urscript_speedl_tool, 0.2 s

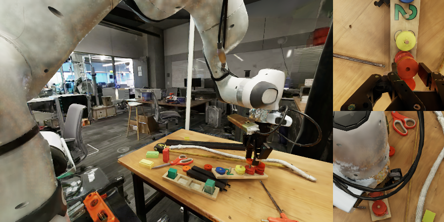R 333 322 527, -9 100 4, -7 -5 100, 35. Camera 398, -1 21 98, 100 3 0

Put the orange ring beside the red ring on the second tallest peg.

speedl(in_tool([-0.001, -0.002, 0.000, 0.00, 0.00, 0.00]), a=5)
rq_move(255)
